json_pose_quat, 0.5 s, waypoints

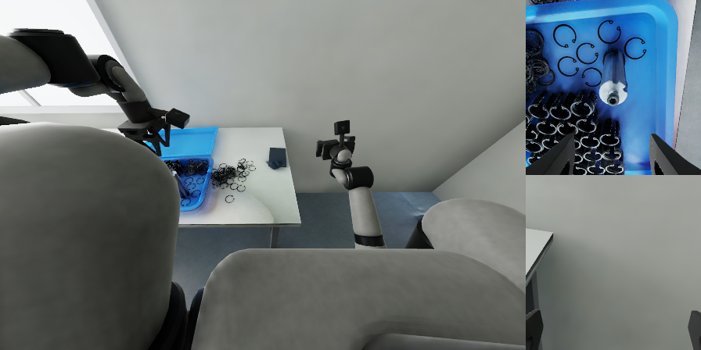R 592 -210 149, 99 -1 -11, 1 -99 16, 89. L 421 358 231, 2 0 -100, -100 3 -1, 45. Base. Camera 64 59 477, 71 1 -71, 0 -100 -1
{"right": {"position": [0.592, -0.210, 0.149], "rotation": [0.055, 0.744, 0.056, 0.663], "gripper": 0.089}, "left": {"position": [0.421, 0.358, 0.231], "rotation": [0.006, -0.698, 0.717, -0.004], "gripper": 0.045}, "base": [0.000, 0.000, 0.000]}

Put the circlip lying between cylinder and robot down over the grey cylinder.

{"right": {"rotation": [0.055, 0.745, 0.057, 0.662]}, "left": {"gripper": 0.046}, "base": [0.024, -0.003, 0.000]}
